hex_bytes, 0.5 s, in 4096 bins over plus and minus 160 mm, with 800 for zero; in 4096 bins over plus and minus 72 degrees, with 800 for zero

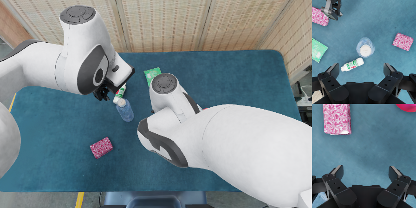R 16 757 246, 2 100 3, 55 2 -83, 85. L -162 592 303, 0 100 0, -62 0 -79, 85. Camera 843, -2 92 38, 100 3 0

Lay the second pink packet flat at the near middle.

A6E69E8148018067DC000800800800800800800003
